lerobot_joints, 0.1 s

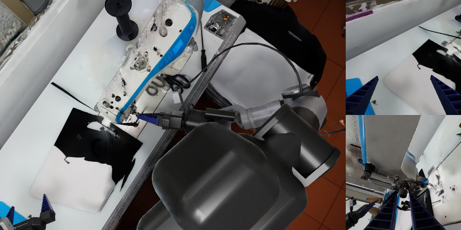R joints -5 -42 59 -103 -57 -32 -58, 324 -22 124, 81 59 0, 23 -31 -92, 25. L joints 22 41 40 -116 86 64 127, 339 414 202, 74 -33 -58, -37 -93 5, 103. Camera 137 -3 1114, 11 -10 -99, -68 -74 0
{"right_j1.pos": -4.5, "right_j2.pos": -42.0, "right_j3.pos": 59.1, "right_j4.pos": -102.8, "right_j5.pos": -56.9, "right_j6.pos": -32.1, "right_j7.pos": -57.9, "right_grip.pos": 24, "left_j1.pos": 21.6, "left_j2.pos": 40.7, "left_j3.pos": 39.9, "left_j4.pos": -116.0, "left_j5.pos": 86.3, "left_j6.pos": 64.4, "left_j7.pos": 127.3, "left_grip.pos": 100}

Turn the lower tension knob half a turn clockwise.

{"right_j1.pos": 0.6, "right_j2.pos": -39.3, "right_j3.pos": 53.4, "right_j4.pos": -104.8, "right_j5.pos": -53.0, "right_j6.pos": -26.7, "right_j7.pos": -78.4, "right_grip.pos": 24, "left_j1.pos": 21.6, "left_j2.pos": 40.7, "left_j3.pos": 39.9, "left_j4.pos": -116.0, "left_j5.pos": 86.3, "left_j6.pos": 64.4, "left_j7.pos": 127.3, "left_grip.pos": 100}
